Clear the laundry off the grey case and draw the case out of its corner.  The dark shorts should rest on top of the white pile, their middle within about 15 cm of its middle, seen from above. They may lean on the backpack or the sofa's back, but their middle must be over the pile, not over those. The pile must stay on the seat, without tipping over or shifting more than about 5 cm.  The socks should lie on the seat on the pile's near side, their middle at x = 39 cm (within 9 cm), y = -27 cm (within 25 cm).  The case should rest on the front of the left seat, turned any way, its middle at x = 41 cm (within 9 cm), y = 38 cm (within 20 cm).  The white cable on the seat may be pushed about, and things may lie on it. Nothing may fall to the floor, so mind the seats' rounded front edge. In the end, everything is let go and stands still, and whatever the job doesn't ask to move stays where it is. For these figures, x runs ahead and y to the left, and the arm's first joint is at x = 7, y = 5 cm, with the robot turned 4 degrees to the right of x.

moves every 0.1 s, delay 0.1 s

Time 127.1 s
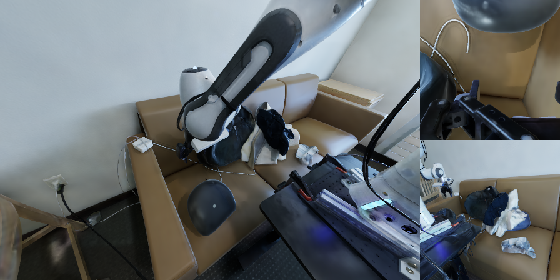C542 R490614341498600498422497437087e572472305

R498500501
R498500501
hold
hold
hold
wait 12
done
